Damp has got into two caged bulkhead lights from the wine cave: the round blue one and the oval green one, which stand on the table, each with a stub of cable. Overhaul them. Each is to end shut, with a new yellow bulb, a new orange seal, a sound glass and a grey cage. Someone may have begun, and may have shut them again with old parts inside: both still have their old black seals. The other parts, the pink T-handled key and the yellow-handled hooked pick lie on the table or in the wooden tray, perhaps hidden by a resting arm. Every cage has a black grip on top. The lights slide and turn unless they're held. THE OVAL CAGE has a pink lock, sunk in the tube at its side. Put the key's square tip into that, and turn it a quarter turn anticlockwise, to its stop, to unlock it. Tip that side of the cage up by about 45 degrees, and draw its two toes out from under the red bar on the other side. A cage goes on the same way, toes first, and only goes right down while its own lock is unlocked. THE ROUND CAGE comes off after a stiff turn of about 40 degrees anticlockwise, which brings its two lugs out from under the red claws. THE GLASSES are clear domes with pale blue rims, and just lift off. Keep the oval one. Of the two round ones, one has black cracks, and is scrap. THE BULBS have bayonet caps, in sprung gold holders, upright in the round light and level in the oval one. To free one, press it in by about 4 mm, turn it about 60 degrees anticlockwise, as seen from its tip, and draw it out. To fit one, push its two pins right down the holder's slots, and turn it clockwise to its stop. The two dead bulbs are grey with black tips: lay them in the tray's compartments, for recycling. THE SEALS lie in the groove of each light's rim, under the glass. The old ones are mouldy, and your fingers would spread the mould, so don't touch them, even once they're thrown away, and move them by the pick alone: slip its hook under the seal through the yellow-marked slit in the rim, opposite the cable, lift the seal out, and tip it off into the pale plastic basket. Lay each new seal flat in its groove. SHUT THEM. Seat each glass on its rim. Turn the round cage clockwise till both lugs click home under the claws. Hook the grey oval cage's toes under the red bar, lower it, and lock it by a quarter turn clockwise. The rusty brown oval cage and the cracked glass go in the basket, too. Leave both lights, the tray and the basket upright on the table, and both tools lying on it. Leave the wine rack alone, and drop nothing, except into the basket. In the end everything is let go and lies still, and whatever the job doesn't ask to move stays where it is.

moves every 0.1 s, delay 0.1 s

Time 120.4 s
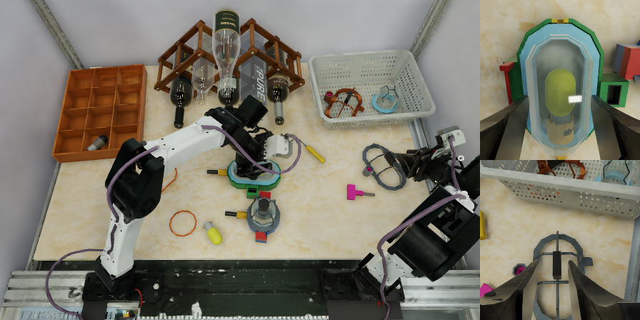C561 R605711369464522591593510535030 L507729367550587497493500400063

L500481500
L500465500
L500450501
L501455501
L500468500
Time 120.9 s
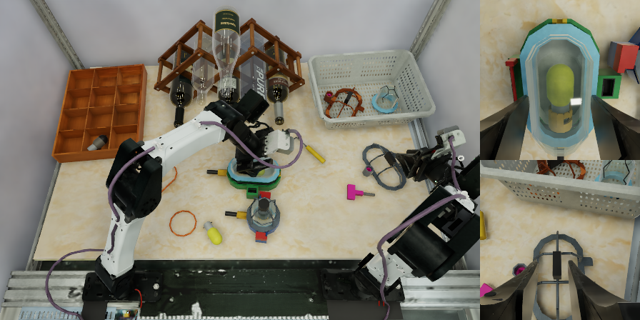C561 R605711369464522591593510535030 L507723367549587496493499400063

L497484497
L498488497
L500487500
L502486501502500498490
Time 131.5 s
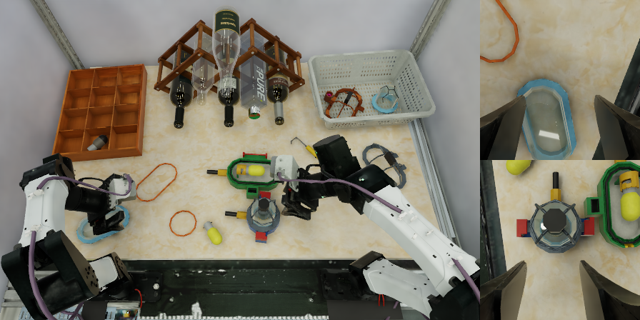C561 R520704332424564511514499599054 L418721330555582515527499404070

L548504506501503491500
L537502506501501492500
L536501508501500492493
L538501509501500492493
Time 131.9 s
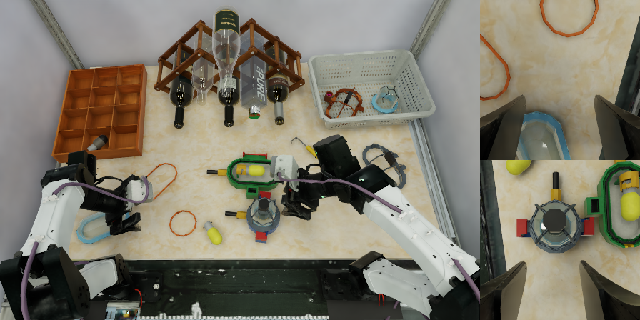C561 R520704332424564511514499599054 L429722330560579511520498402069

L548503508501503491495
L537501508501501492500
L537500510501500491500
L540500511501501491500
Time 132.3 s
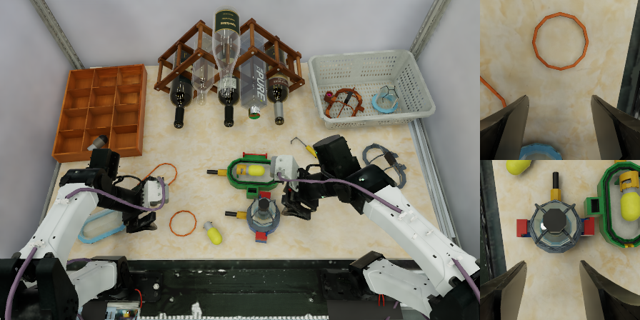C561 R520704332424564511514499599054 L440723330564577507514497401064

L550501509501504490500
L539501508501502492500
L539501510501501491492
L541501511501501491492
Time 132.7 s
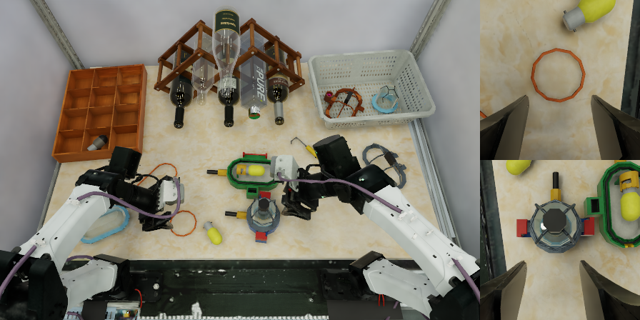C561 R520704332424564511514499599054 L451724330568573503508497400063

L551501510501504490494
L541500509501503491500
L541499511502502491500
L543498511502503490500
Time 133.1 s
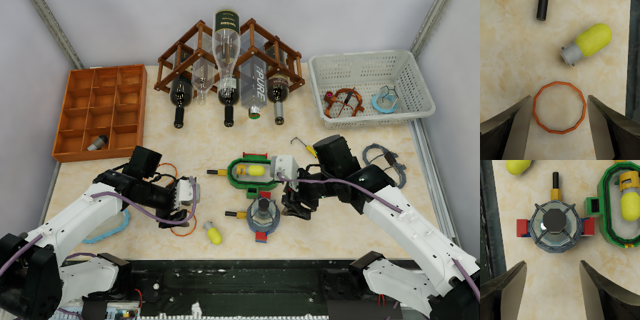C561 R520704332424564511514499599054 L462725331571570499503496400056

L552499509502505490500
L542499508501504491500
L543496511503503490493
L545492513504503490493
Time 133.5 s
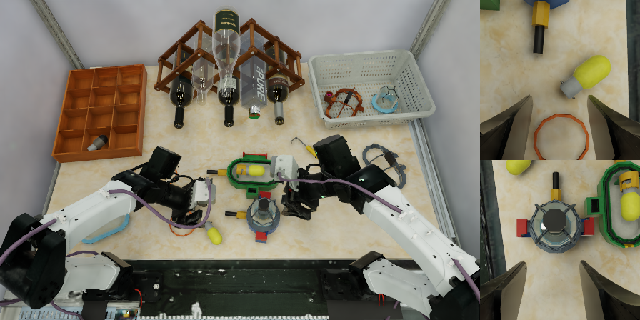C561 R520704332424564511514499599054 L472727331574567494497494400055

L549491512504505489494
L547490512504505490500
L541488515505503489500
L537487514505503490500
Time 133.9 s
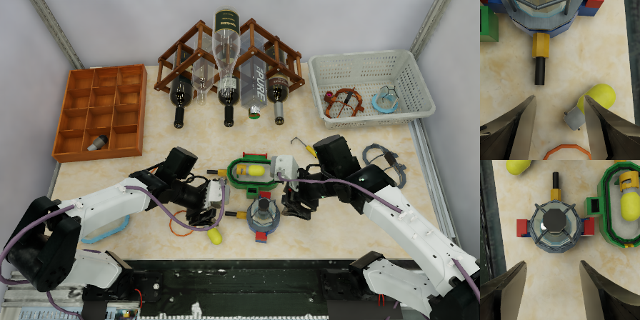C561 R520704332424564511514499599054 L482729331576564490491494401049

L534487512504503490500
L531487510504502491500
L527487509504502491500
L525488508503502492500
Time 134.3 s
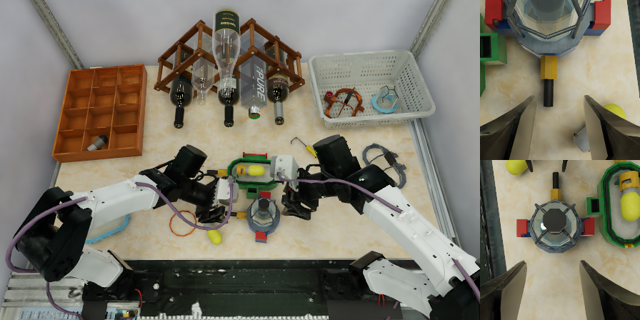C561 R520704332424564511514499599054 L488729332578562489489496401049

L524489508503502492500
L525489508503502493500
L524489506503502493500
L521488507503502493500
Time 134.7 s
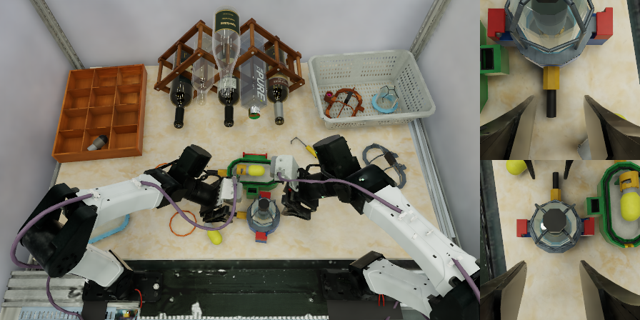C561 R520704332424564511514499599054 L491729333579561488487496401049

L518488507503501493500
L515489507503501494500
L514489506503501494500
L514489506502501494500
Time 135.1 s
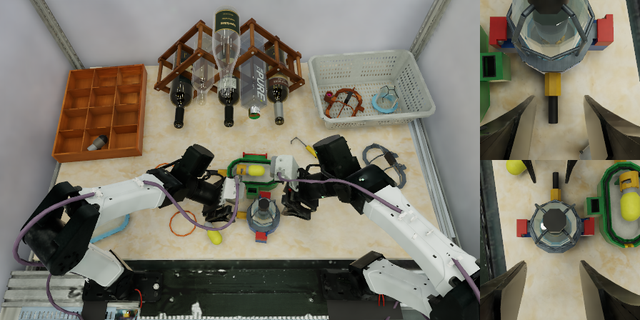C561 R520704332424564511514499599054 L492728333579560488487497401049

L514489506502501494500
L513490505502501495500
L509493503502501496500
L505496501
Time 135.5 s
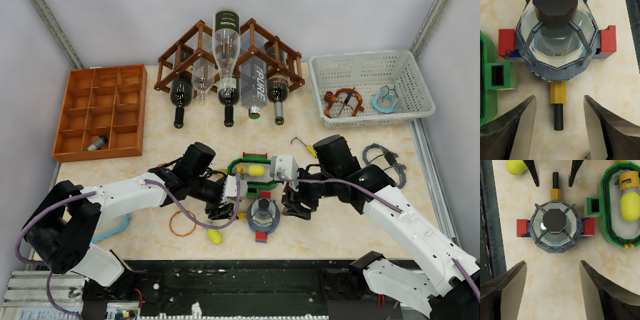C561 R520704332424564511514499599054 L495726334581557488486499401049

L501499501
hold
L499502500
L498502500
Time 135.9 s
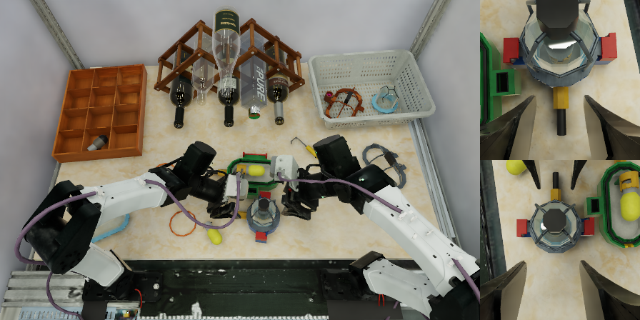C561 R520704332424564511514499599054 L496725335582556488486500401049

L498502500
L498501500
hold
L499501500
L498501500
L499501500
L499501500
L499501499
L499502499
hold
L499501499
L499501500
R486504502 L500511500
R474508504 L502520500500498501500
R473509506499500500500 L502521499
R474515507 L502523499
R480517511500504498500 L503519501
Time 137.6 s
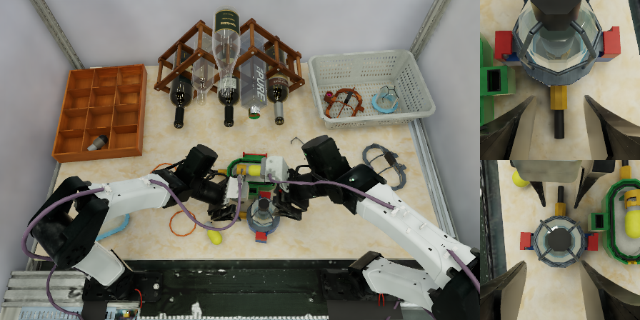C561 R513705331422563508510500599054 L496730334582556487486498401049

R482516510501504498500 L504517503502498499500
R486520507500503497500 L502516502
R493523505500504497500 L502513502
R498525504499504496500 L502510502
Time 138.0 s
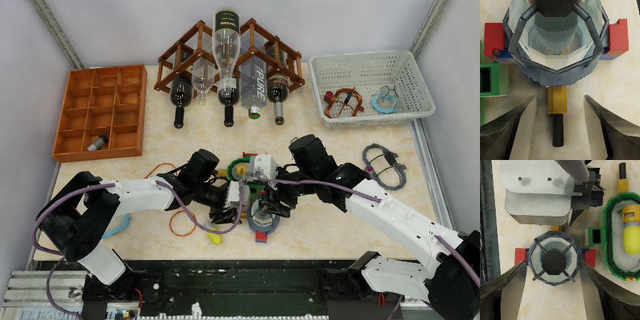C561 R507706334422561509511499599054 L497735334582556487486497401049

R500525501499503496500 L501509502
R500520500499503496500 L500510501
R501518500499503496500 L500511500
R503516499499503496500 L500512500
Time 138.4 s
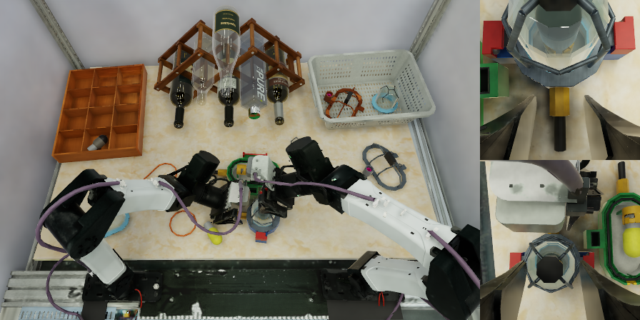C561 R506709335422561510512499599054 L497737334582555488486498401049

R504516499498503496500 L500513500
R504517498498502495500 L499510500
R504516498498502495500 L500507500
R504514498498502496500 L499505500
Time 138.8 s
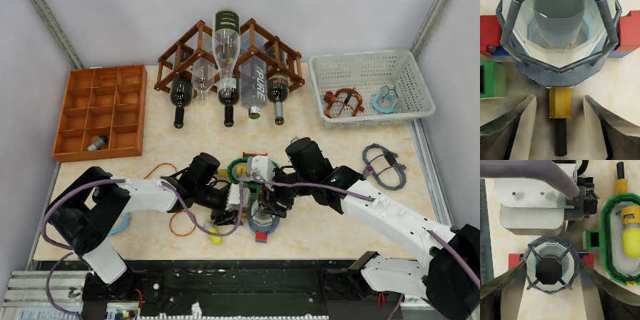C561 R506710335422562511512499599054 L497739334582555488486498401048

R503509498499501497500 L499505499
R502504500 L499505499501499501460
L498505499501499501460
L498505499501499501463
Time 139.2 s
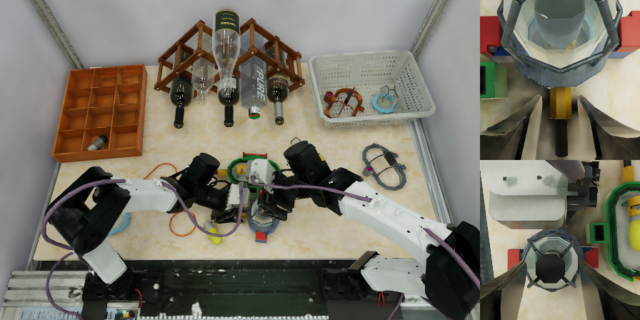C561 R507713334424564511514500599054 L497739335583555488486499401028

L498505499500499502481
L498504499500499502481
L498505499500499502481
L498505499
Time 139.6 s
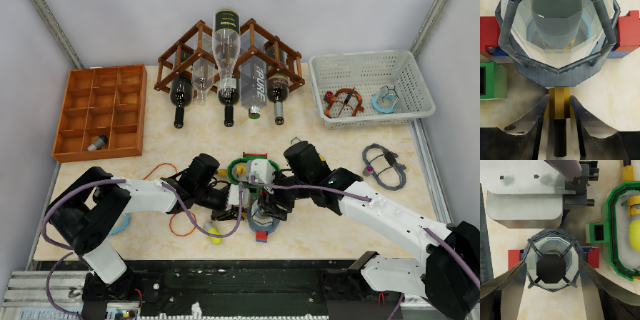C561 R507713334424565511514500599054 L498739335583554489487500401020

L498505499
L498505499
L498505499
L498505499
L498505499
L498505499
L498505499
R499499500500500501460 L498505499
R499499500500500501460 L498505499
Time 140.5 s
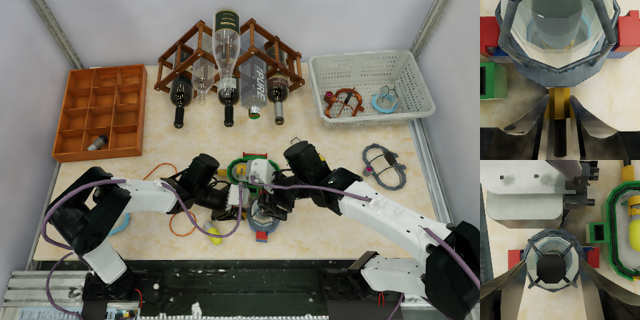C561 R507713334424565511514500599049 L498739335583554489487500401020

R499499500500500501460 L498505499
R500499500500500500474 L498505499
R500499500500500500474 L498505499
R500499500500500500474 L498504499
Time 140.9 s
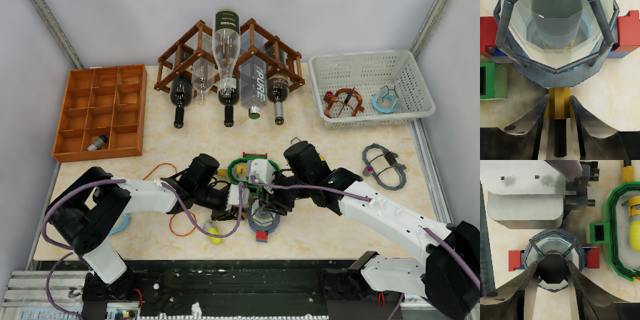C561 R507713334424564511514500599028 L498739335583554489487500401020

R500499499500492500490 L498505499
R499499499500485500490 L498505499
R499499497500477500490 L498505499
R498499495501472500490 L498505499
R499499492502468501490 L497505498
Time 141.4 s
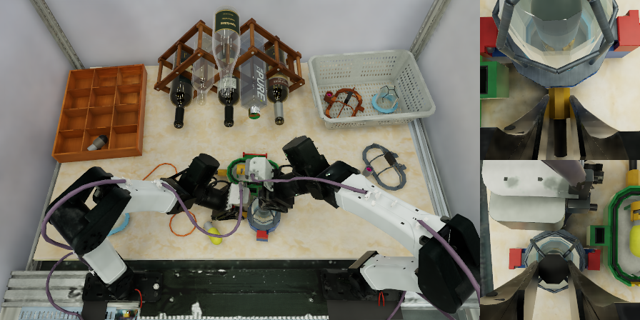C561 R507713335424565503505501600028 L498739335583555490489499401020

R499499489502465501490 L497505496
R499499488502464502490 L497504495
R500499488502465502490 L497504495
R503498489502466502490 L497504496
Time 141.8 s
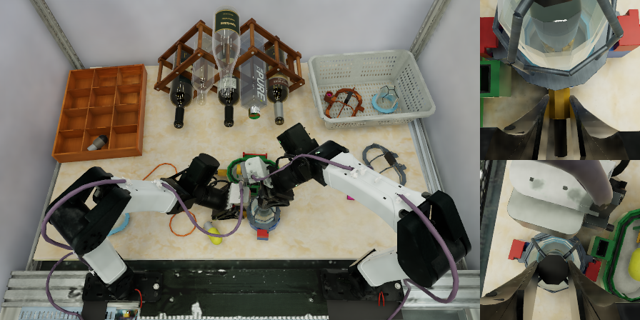C561 R506713335427566483478502598028 L498739336583555491489499401020

R503498489502466503490 L497504495
R503498490501467503490 L497504496
R504498490501467503490 L497504495
R504498491501475503490 L497504496
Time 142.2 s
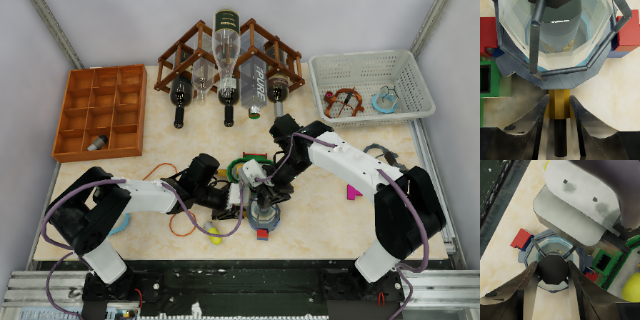C561 R506713334435566462451502587028 L498739336583555491489500401020

R504498491501483503490 L497504496
R503497492501490503490 L497504496
R502497494500494502490 L497504496
R501497495499496502490 L497504495
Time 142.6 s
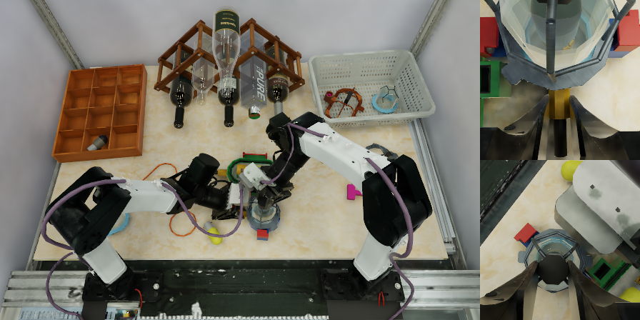C561 R507713333440566454439500579028 L498739336583555491489500401020

R501497496499497502490 L497505495
R500497497 L497504496
R500498497 L497504496
R499498498 L497504496
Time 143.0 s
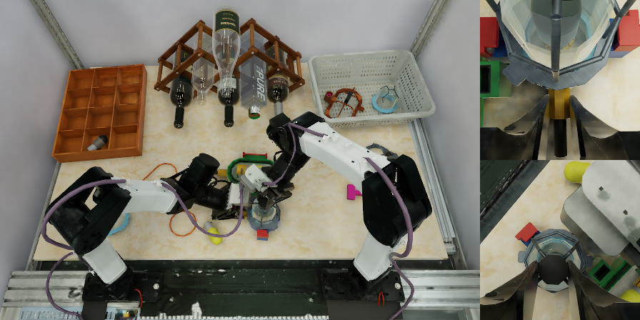C561 R507713333441566453436499577028 L498739336583555491489500401020

R499498498 L497504496
R499498498 L497504495
R499498498 L497504496
R499498498 L497504496
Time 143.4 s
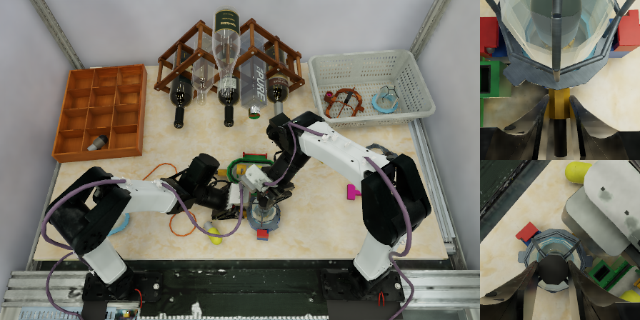C561 R507713333441565452436498577028 L498739335583555491489500401020

R499498498 L497504495
R499498498 L497505496
R499498498 L497504496
R499498498 L497504496
R499498498 L497504496
R499498498 L497504495
R499498499 L497504496
R499498498 L497504496
R499498498 L497504496
R499499498 L497505496
L497504496
L497504495
L497504496
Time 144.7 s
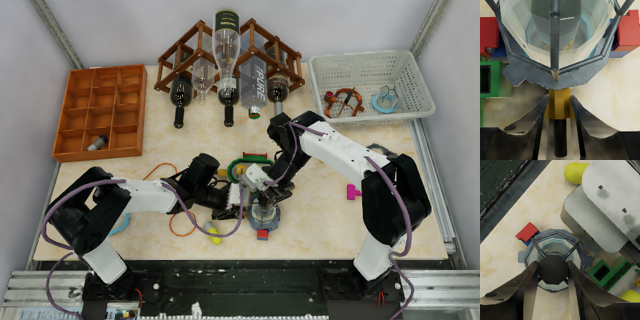C561 R508713333441565452436499577028 L498739335583555491489500401020

L497504496
L499502498500501501521
L500499500500500500521
L500499500500500500520
hold
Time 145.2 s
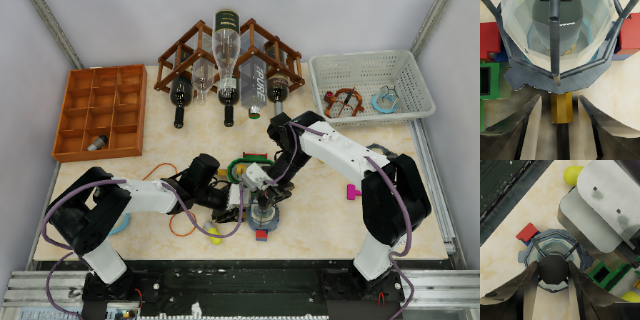C561 R507712332439563452437499577028 L498739335583555491488501401039

R503492501 L489492501
R503481501 L480483502
R503469501 L472475503
R503461501 L471467504
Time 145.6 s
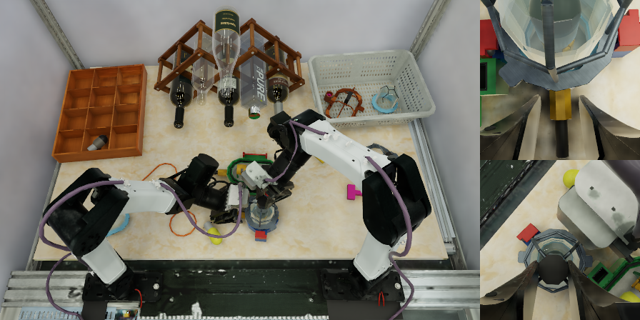C561 R507710333439563451437499578028 L495738335582556490488500401039

R504456500502500497490 L479460503500500497506
R505454499502499497490 L487459500499502497506
R516462497502505497490 L493456500499502496510
R528472495501511496490 L496452503500502495507
